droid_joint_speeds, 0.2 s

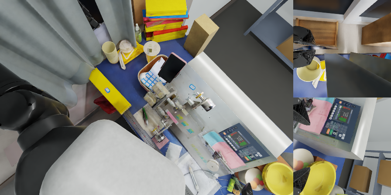R joints 3 -8 -47 -129 31 46 93, 378 -448 221, 76 30 -58, 39 -92 2, 92. L joints 87 74 97 -102 81 73 -11, 333 601 235, 36 0 -93, -2 -100 0, 8. Camera 174 23 857, 15 18 -97, 76 -65 0

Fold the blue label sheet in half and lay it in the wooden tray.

[0.00, 0.00, 0.00, 0.00, 0.00, 0.00, 0.00, 0.00, 0.00, 0.00, 0.00, 0.00, 0.00, 0.00, 0.00, 1.00]
